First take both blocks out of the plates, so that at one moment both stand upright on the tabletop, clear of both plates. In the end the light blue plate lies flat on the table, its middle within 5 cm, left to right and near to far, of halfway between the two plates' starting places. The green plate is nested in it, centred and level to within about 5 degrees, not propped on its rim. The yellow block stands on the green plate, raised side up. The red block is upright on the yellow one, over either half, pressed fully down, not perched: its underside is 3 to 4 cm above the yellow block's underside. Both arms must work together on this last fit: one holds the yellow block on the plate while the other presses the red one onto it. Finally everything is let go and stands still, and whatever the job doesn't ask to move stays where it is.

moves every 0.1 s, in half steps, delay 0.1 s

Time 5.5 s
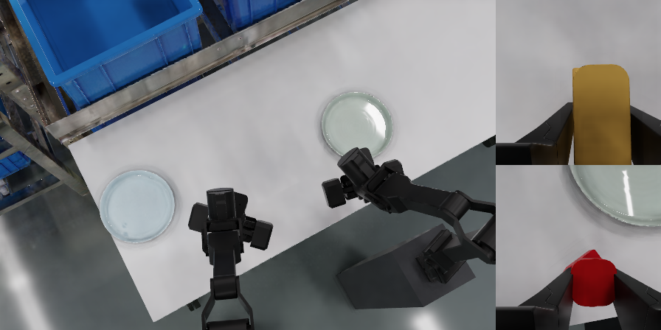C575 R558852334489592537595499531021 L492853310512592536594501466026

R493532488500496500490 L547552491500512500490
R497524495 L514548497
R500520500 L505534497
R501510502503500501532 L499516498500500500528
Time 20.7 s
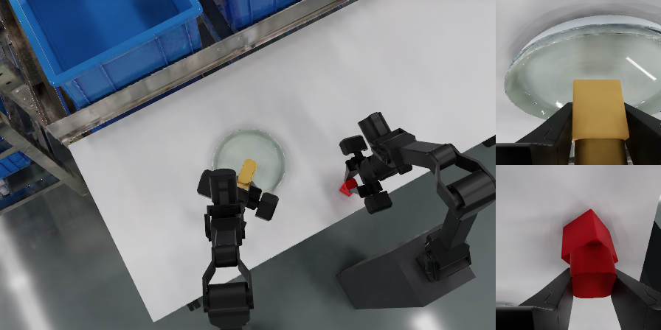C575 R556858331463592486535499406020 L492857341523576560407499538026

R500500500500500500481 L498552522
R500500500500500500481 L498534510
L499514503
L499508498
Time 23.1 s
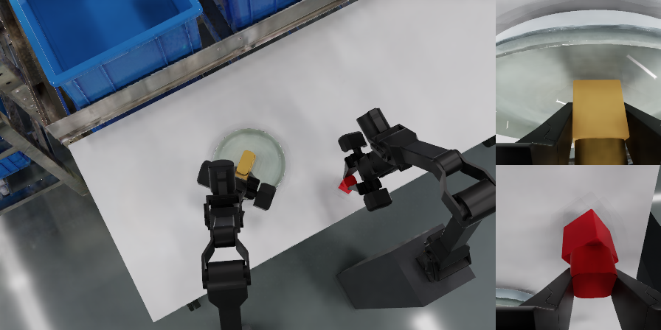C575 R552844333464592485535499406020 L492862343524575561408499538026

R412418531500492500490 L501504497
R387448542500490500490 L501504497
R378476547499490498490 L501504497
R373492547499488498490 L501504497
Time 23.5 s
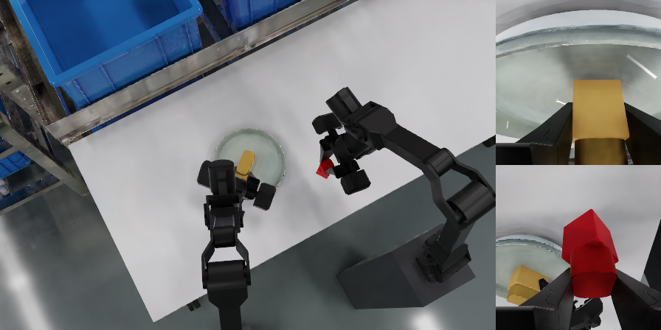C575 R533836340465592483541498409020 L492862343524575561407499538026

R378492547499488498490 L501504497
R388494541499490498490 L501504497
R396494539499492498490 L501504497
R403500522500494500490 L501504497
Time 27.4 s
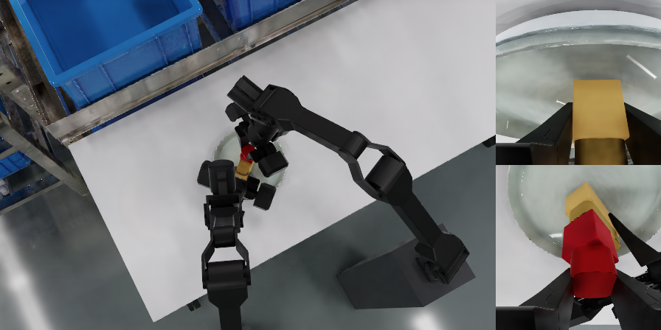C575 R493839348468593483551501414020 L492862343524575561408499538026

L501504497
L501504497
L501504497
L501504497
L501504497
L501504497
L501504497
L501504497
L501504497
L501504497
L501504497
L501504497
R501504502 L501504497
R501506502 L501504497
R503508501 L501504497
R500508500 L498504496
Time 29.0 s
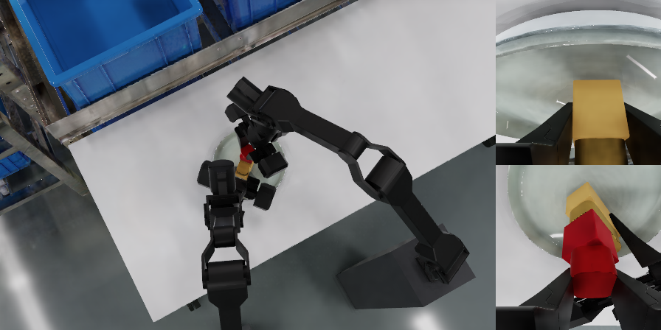C575 R493840348469593483550501414020 L492862343524575561408499538026

R500510500 L501504497
R500510500 L501504497
R500516500 L501504497
R501520502 L501504497
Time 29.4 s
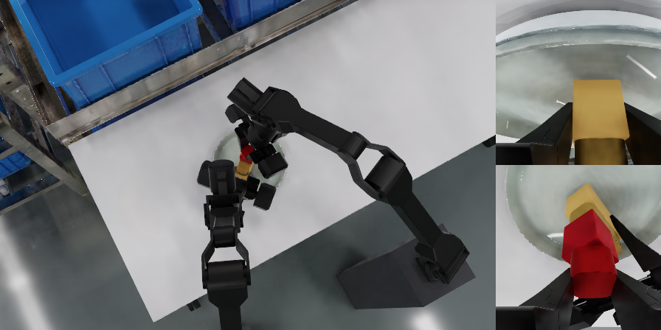C575 R493842348468593483550502414020 L492862343524575561408499538026

R501522502 L501504497
R501522502 L501504497
R500520500 L501504497
R500518500 L501504497
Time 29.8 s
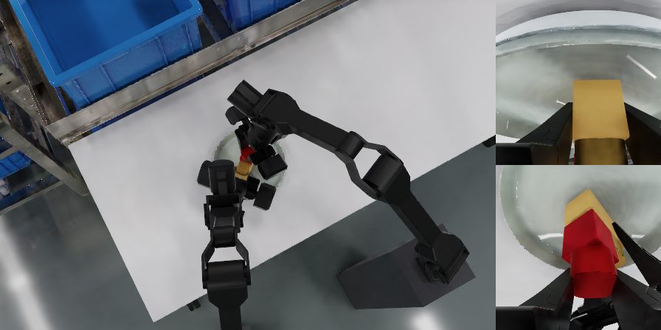C575 R493845348468593483550501414020 L492862343524575561407499538026

R500510500 L501504497
R502508499 L501504497
R502504499 L501504497
R502502499 L501504497
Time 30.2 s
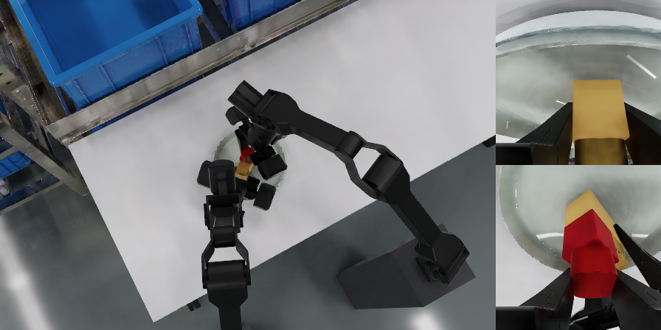C575 R493845348468593483550502414020 L492862343524575561407499538026

L501504497
L498504496
L498504496
L501504497
L501504497
L501504497
L501504497
L501504497
L501504497
L501504497
L501504497
L501504497
L501504497
L498504496
L501504497
R502500499499500498533 L501504497500502500529
R502500499499500498533 L501504497500502500529
R500500500500500500529 L501504497500500500527
R497494504501502502508 L499496503503500501506
L501496502
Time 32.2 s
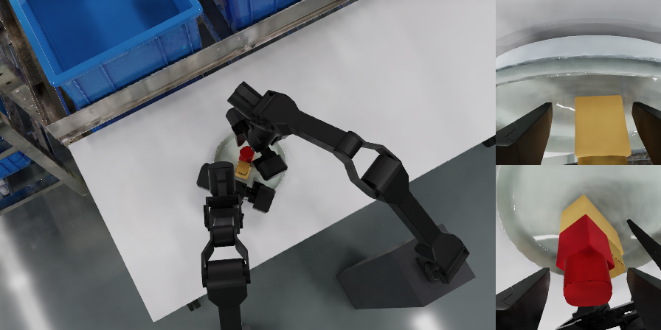C575 R493846348469594483550501414052 L492864342524576560408499538054

L501496502
hold
hold
R504486503 L495488491
R509476504 L492478481
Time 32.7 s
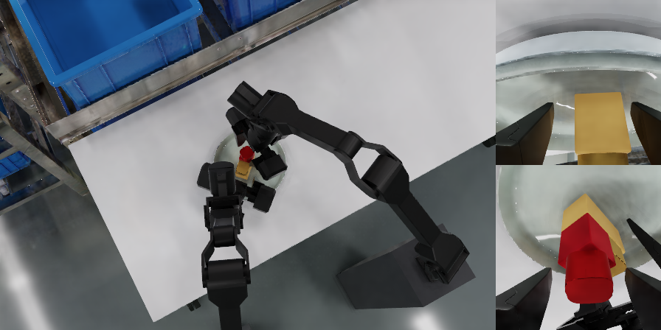C575 R493845348469594483550501413052 L492863342524576561408498538054

R535450511500500500505 L479452457
R559434516500500500505 L467432438
R580438519500500500513 L453428430498500501513
R588448517500500500510 L444432433498500501513
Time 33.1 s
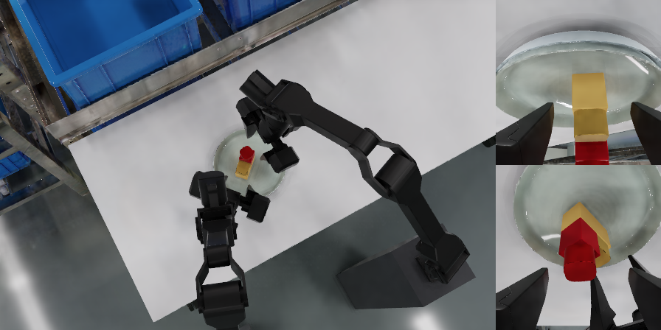C575 R503833351468593483550501413061 L486851332524576561408499538062

R567468512500500500509 L455452449500500500509
R542480507 L471470468
R516492500 L488486486
R507498501 L496494497
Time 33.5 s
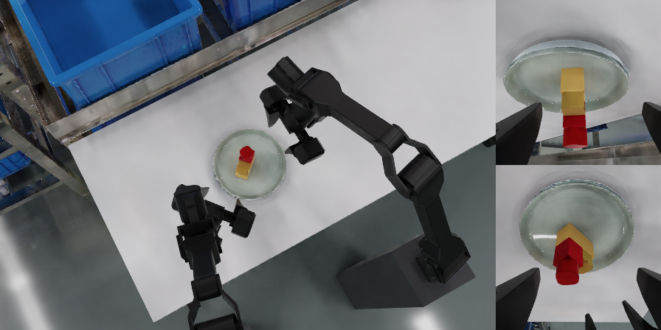C575 R513828353468593483550501413069 L479844324524576561407499538071

hold
hold
hold
hold
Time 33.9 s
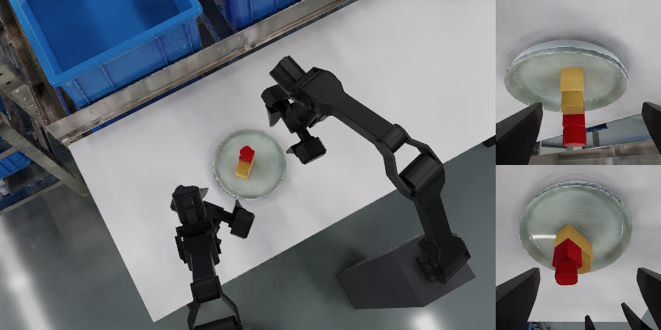C575 R513828353468593483550501413069 L479843324524576561407499538071

hold
hold
hold
hold
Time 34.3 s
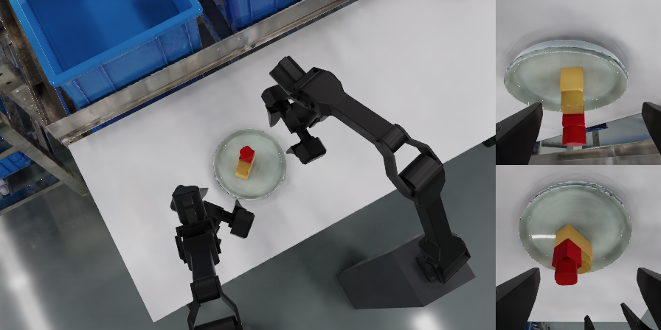C575 R513828353468593483550501413069 L479843324524576561407499538071

hold
hold
hold
hold
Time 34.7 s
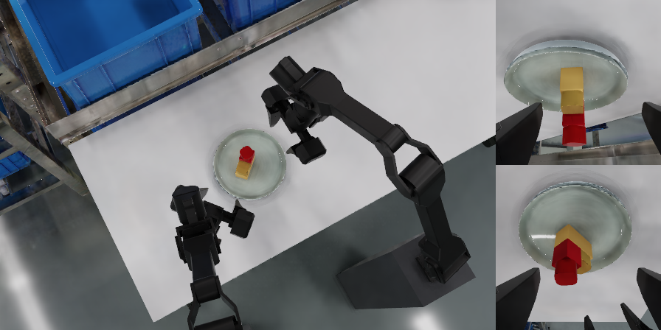C575 R513828353468593483550501413069 L479843324524576561407499538071

hold
hold
hold
hold
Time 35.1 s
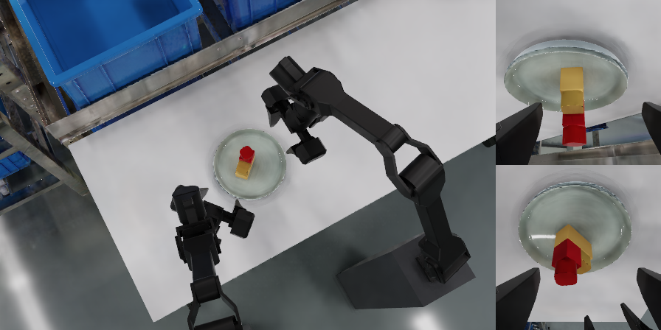C575 R513828353468593483550501413069 L479843324524576561407499538071

done
